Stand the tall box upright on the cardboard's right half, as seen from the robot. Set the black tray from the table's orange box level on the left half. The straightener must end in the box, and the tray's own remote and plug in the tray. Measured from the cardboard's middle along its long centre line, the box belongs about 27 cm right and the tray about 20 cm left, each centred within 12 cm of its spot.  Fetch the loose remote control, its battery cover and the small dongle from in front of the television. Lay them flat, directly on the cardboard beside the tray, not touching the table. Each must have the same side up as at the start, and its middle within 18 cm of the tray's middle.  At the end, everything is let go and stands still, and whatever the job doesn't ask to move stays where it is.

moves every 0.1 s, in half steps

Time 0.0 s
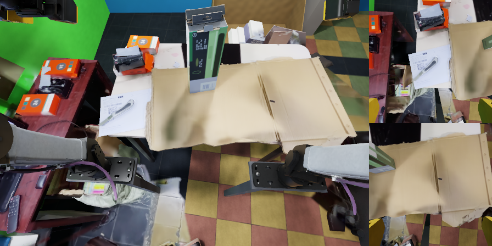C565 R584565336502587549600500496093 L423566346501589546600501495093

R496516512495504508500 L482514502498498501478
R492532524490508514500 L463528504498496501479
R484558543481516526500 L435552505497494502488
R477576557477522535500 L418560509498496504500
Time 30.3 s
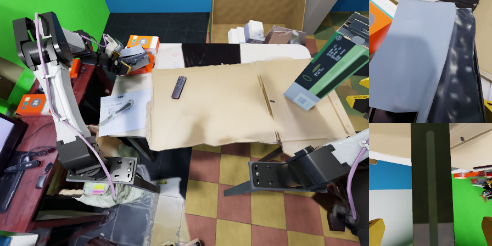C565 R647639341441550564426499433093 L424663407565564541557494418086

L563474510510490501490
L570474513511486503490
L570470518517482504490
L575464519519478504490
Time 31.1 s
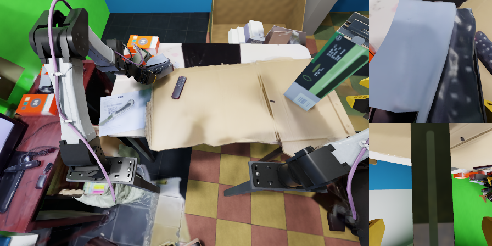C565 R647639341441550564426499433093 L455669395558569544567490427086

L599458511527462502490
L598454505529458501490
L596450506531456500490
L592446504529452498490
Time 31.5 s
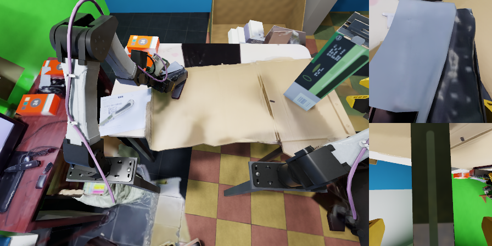C565 R647639341441550564426499433093 L474672385549572549576493435086

L591444502531450497490
L587446492530450495490
L584452483529450494490
L575454477527450495490
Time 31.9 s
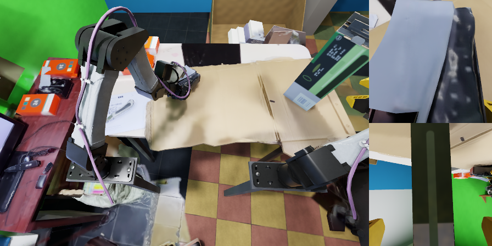C565 R647639341441550564426499433093 L489673376540572557583498445086

L569458471526448493490
L559460470525450491490
L550460474525452491490
L538464478522456491490
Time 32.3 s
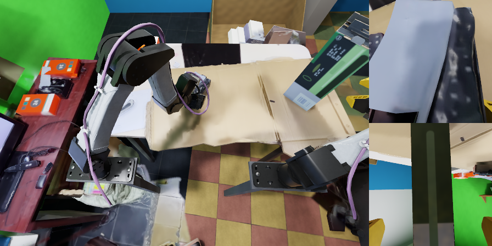C565 R647639341441550564426499433093 L504672364530570565590501457086

L529470479521458492490
L520474483519462493490
L518476487517466494490
L514476496517470494490
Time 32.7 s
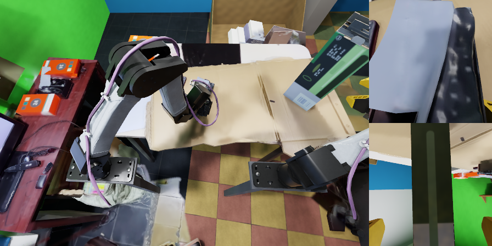C565 R647639341441550564426499433093 L509672356523569569594501467086

L514476503517472494490
L507482515516476495490
L501490521516480495490
L496502524515484498490
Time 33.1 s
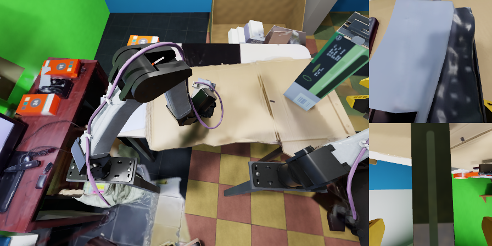C565 R647639341441550564426499433093 L511672354520568570596500472086

L493514523515486498490
L494518520515488498490
L498514523516488495490
L505504527519488493490
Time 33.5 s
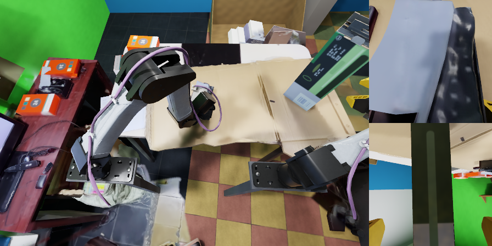C565 R647639341441550564426499433093 L510677354519569570596502473086

L504506526517490494490
L499508522514490496490
L497508518513492499490
L493508516512492500490
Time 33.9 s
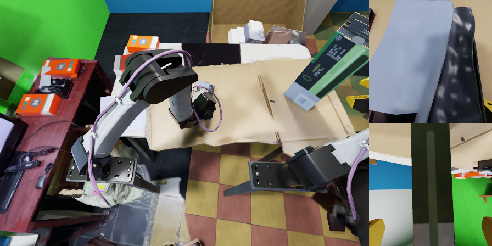C565 R647639341441550564426499433093 L511678355520567572597500474086

L492510514512492500490
L491508513510492501490
L491508513510492501490
L489506512509492504490
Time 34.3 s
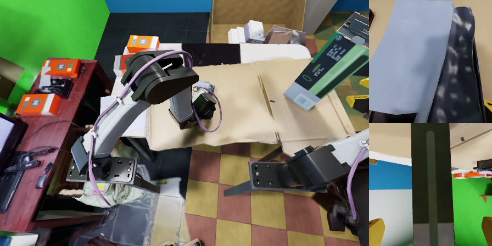C565 R647639341441550564426499433093 L512678355520566573597499474086

L489506512509492504490
L489506512509492504490
L489506512509492504490
L489504509508494502490
L489502505507496503490
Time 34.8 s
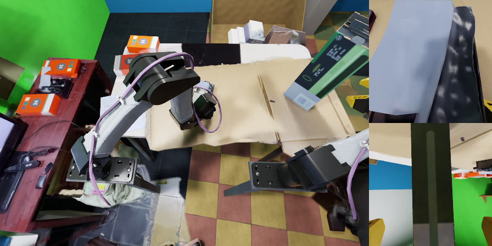C565 R647639341441550564426499433093 L512679356519564574597499476086

L490502504504496502490
L492502503
L492502503
L494502501
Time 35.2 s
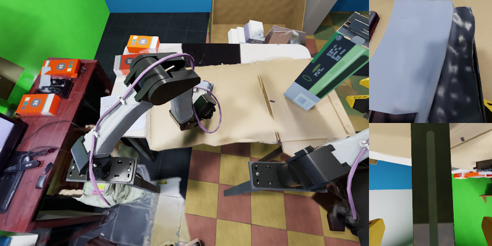C565 R647639341441550564426499433093 L511678357518563576597500477086

L496502500
L496502498
L496502498
L496502498
L497502499
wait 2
L498502497
L498502497
hold
L499502498499502503514
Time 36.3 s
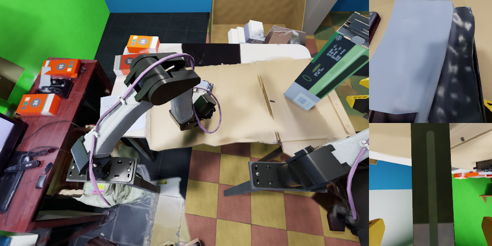C565 R647639341441550564426499433093 L511678357517563576597500478086

L499502498499502503507
L499502498498500501506
hold
hold
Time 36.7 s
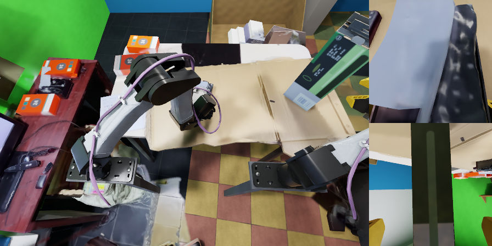C565 R647639341441550564426499433093 L510679357516563576597502477092

hold
L501496490
L499494479
L491488463
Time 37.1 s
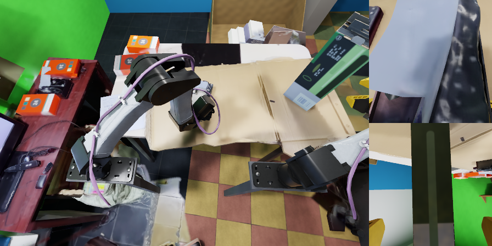C565 R647639341441550564426499433093 L508680355515565575597504477092

L494480452
L498460440505500492500
L505436440508498486500
L510410449508498486500
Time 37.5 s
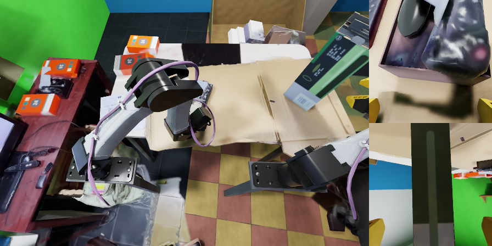C565 R647639341441550564426499433093 L503680342513567573596508475092

L517390466509494480500
L498378497507482481500
L471380514502472485500
L421414552493452488500
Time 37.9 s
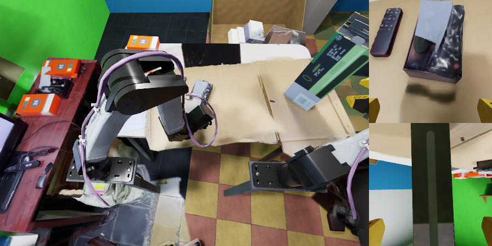C565 R647639341441550564426499433093 L502664340514565575598502480092

L383448580486436490500
L348482600480422491500
L340498595479422489500
L354492584482426483500
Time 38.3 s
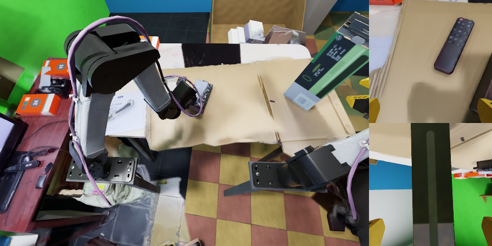C565 R647639341441550564426499433093 L479663353487570570599502516092

L366486579486428478500
L363484567489428474500
L360484559490428473500
L354484542491426470500
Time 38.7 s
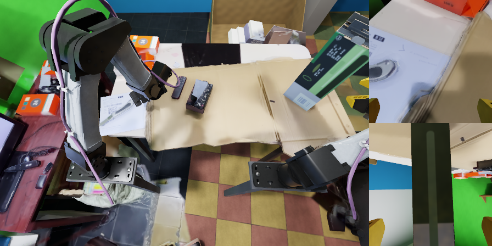C565 R647639341441550564426499433093 L448665364463577552581499559092

L350484532491426470500
L349486519493426469500
L347486508495428470500
L350488490497428469500
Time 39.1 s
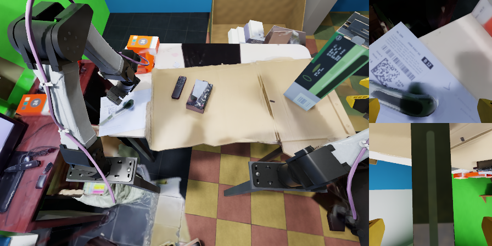C565 R647639341441550564426499433093 L419665366454583530549496587092

L350490479498428471500
L354490466500426469500
L357492457503426470500
L363496439504426469500
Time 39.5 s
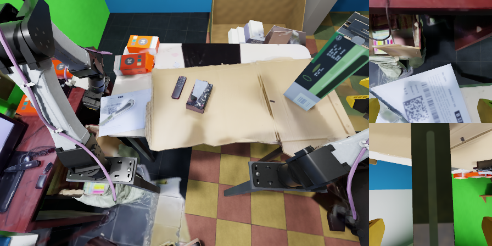C565 R647639341441550564426499433093 L395665360454588513514493599092

L368500425504426469500
L375502410506426468500
L381504405509426469500
L393508393509428469500
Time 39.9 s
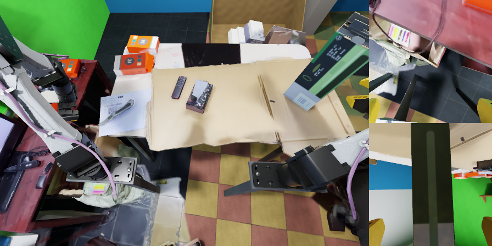C565 R647639341441550564426499433093 L370665345462593498472491596092

L403510386510428468500
L416510378511428469500
L423508374514426470500
L437508365517426471500
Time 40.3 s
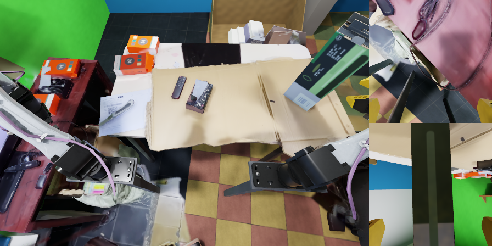C565 R647639341441550564426499433093 L352667323476596489435492576092

L443508361520426471500
L457510357522426475500
L466510356523426476500
L478522360524430478500
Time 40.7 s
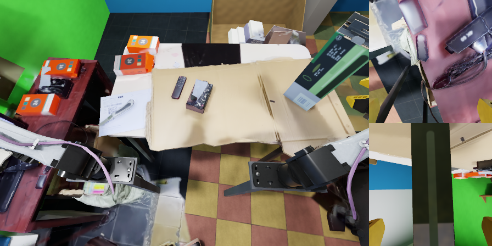C565 R647639341441550564426499433093 L340670292491599489407495537092

L484532369525432480500
L488550399524446485500
L490564428522458486500
L489564471518474491500
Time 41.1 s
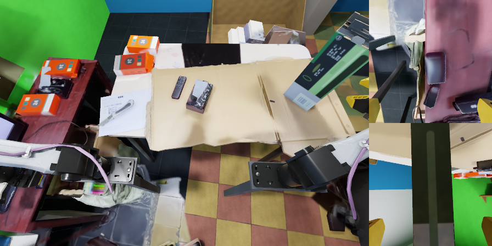C565 R647639341441550564426499433093 L339679271501600494400501508092

L481560500515486498500
L479532515513492501500
L476510515510494505500
L476496515509496506500
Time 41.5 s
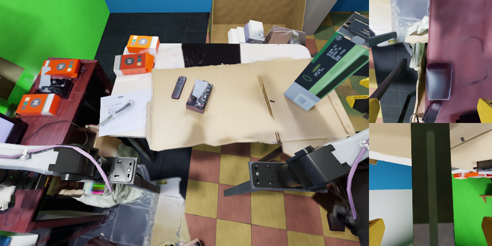C565 R647639341441550564426499433093 L339686270503600496400503505092

L478492514509496506500
L482492513509496504500
L484492512508496502500
L487494513508498502500
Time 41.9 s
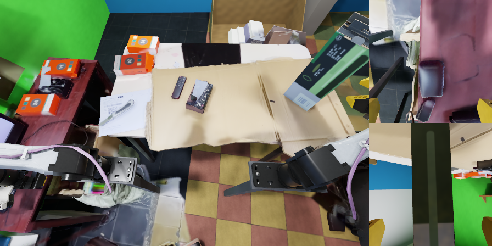C565 R647639341441550564426499433093 L337685271500600498400500504092

L495496508
L506500506
L508500502
L507500500
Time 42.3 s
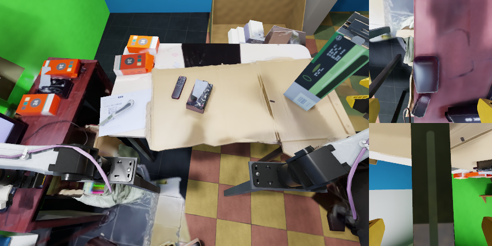C565 R647639341441550564426499433093 L336685272500600501400500504092

L507500500
L506500499
L504500500
hold
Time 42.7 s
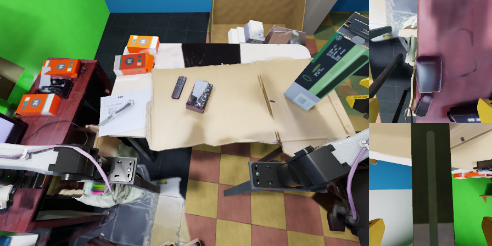C565 R647639341441550564426499433093 L336685272501600501400501504092

hold
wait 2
L499512498498500501491
L499522498498500501491
L499538498498500501482
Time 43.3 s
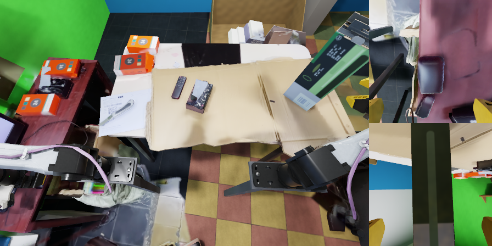C565 R647639341441550564426499433093 L338686272502600501400502504081

L496548500498500501483
L488548500499500506489
L480542498500498507500
L477532498499498510500
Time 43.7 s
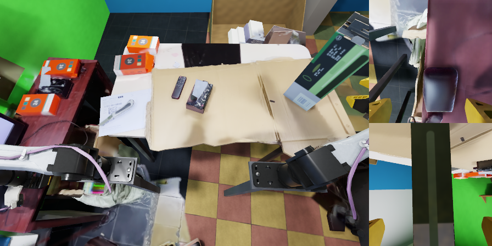C565 R647639341441550564426499433093 L339693272505600501400505504068

L476526499499498510500
L478518499499500510500
L481512500500500507500
L483506499500500507500
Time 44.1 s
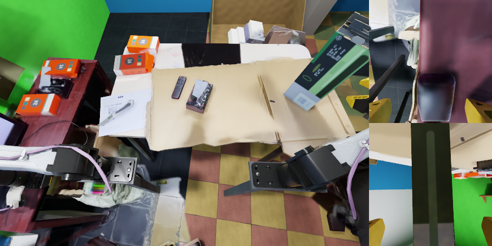C565 R647639341441550564426499433093 L338695272504600501400504504068

L486506500500500507500
L487506499499500506500
L488506500499500506500
L490504499
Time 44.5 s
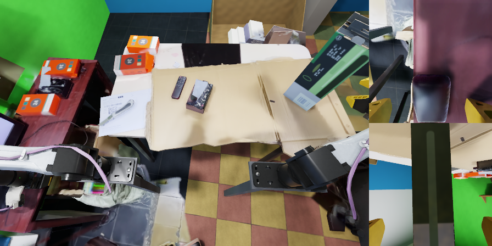C565 R647639341441550564426499433093 L337696272503600501400503504068

L493504500
L494502499
hold
hold
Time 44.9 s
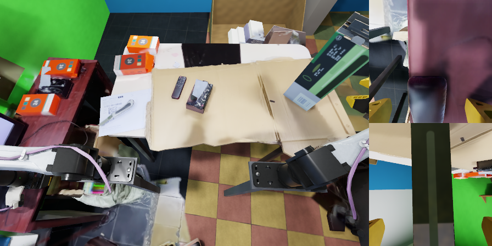C565 R647639341441550564426499433093 L336696272501600501400501504068

hold
hold
L500498500500500500493
L500498500500500500493
L500498500500500500486
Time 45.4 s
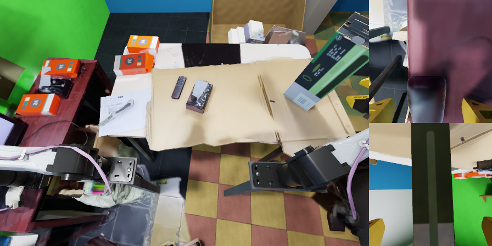C565 R647639341441550564426499433093 L336696272501600501400501503059

L500498500500500500486
L500498500500500500486
L500498500500500500486
L500498500500500500486
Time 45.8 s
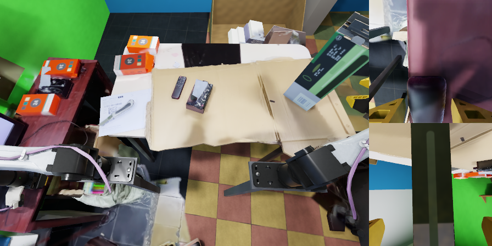C565 R647639341441550564426499433093 L336696272501600501400501503038

L500498500500500500486
L500498500500500500486
L500498500500500500486
L500498500500500500493
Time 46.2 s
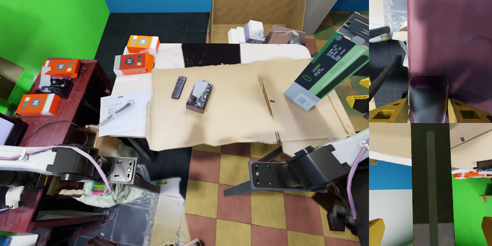C565 R647639341441550564426499433093 L336696272501600501400501503034

L502480499500500500493
L504462500500500500493
L511430503
L515398505500502500490
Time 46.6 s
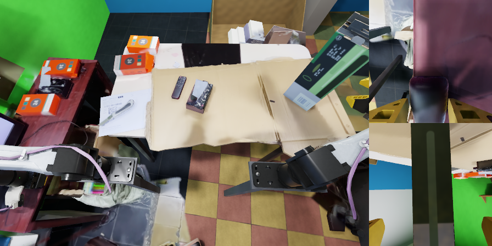C565 R647639341441550564426499433093 L338693272502600501400502503034

L516370533500516500490
L516360559500528500490
L531388603499550498490
L547420631499568494490
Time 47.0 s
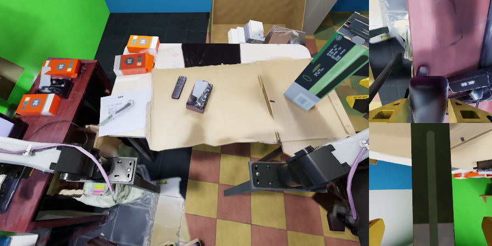C565 R647639341441550564426499433093 L336674283497600501402497518034

L560458642496578490490
L565476638496580490490
L569480629496580493490
L570478624497580495490
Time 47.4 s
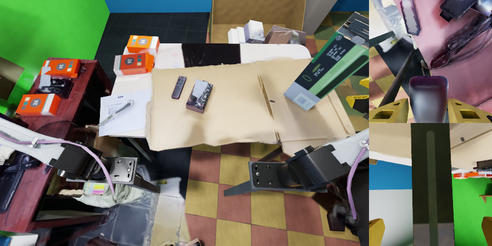C565 R647639341441550564426499433093 L344673308500600501417500556034

L576478618498582497490
L579476615499582498490
L588474610499582498490
L593474607499582498490
